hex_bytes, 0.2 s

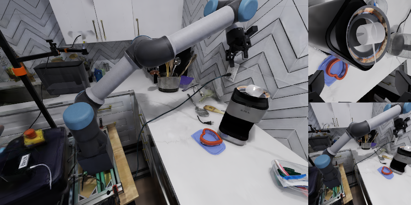R 405 198 611, 4 76 -65, 3 -65 -76, 85. Camera 574, -1 58 82, 100 2 0

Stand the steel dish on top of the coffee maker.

done
